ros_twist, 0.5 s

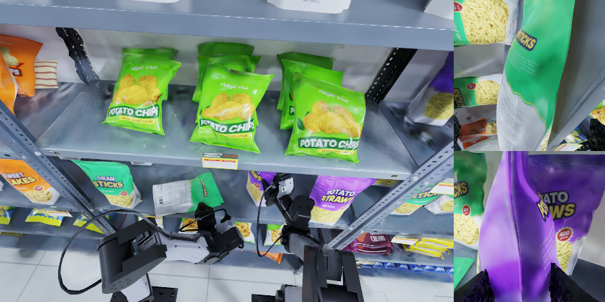R 383 -167 196, 89 46 -3, 46 -89 2, 39. L 277 68 81, 87 35 -36, -33 -13 -93, 93. Camera -79 -20 865, 66 2 -75, 6 -100 3

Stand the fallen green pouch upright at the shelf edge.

right_twist: {linear: {x: 0.000, y: 0.000, z: 0.000}, angular: {x: 0.00, y: 0.00, z: 0.00}}
right_gripper: {position: 0.000}
left_twist: {linear: {x: 0.000, y: -0.001, z: -0.001}, angular: {x: 0.00, y: -0.01, z: 0.00}}
left_gripper: {position: 0.094}
